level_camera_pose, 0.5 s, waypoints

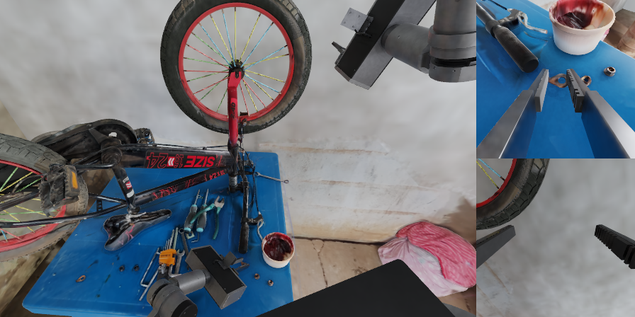R 237 67 556, 1 0 100, 34 -94 -1, 92. L 18 703 356, 58 63 52, 67 0 -74, 21. Base. Head -19 38. Camera 748, 0 62 78, 100 0 0
R559517389501500600534406499092 L505676339558563552567500426021 B500500500 E500500

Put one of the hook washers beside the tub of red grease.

L510683342559562551566500425017
